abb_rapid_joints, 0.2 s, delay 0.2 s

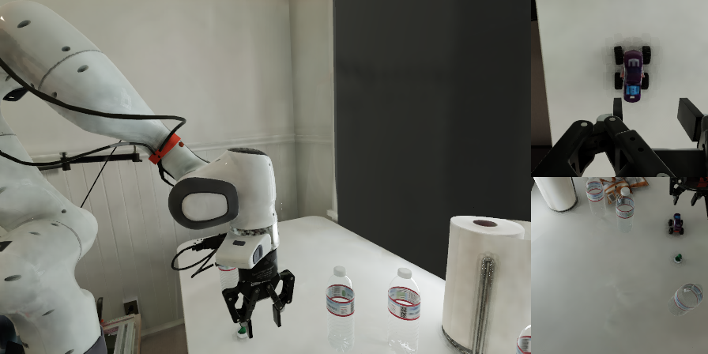R joints -10 -20 -12 -160 -7 142 75, 350 -131 141, 1 0 -100, 100 -1 1, 56. Camera 199 -548 521, 38 91 -19, 92 -40 -6
MoveAbsJ [-9.9,-19.6,-11.8,-160.1,-7.0,142.0,75.5], vmax, fine, tool0;
g_MoveTo 55.6;

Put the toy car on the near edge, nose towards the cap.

MoveAbsJ [-10.1,-21.1,-11.4,-160.4,-7.5,140.4,75.8], vmax, fine, tool0;
g_MoveTo 54.9;
